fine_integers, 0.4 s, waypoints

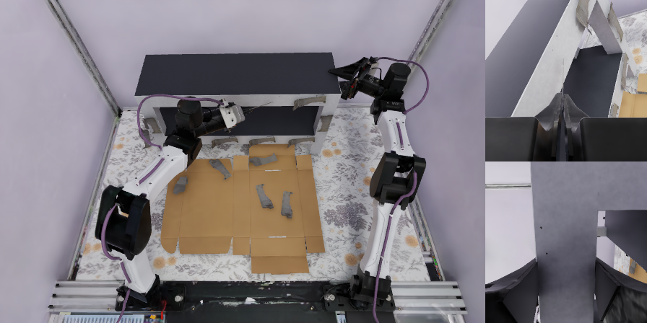R 614 -262 305, 59 81 1, 0 1 -100, 50. L 470 4 319, 39 -92 0, -76 -32 -56, 2. Camera -113 9 977, 52 2 -85, 0 -100 -2
61402,-26157,30497,-15066,4883,-4923,4999,47030,439,31910,12541,-15300,18963,181

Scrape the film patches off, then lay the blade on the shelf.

61316,-26089,30105,-15143,4823,-4780,828,46923,509,31737,12599,-15274,18946,0
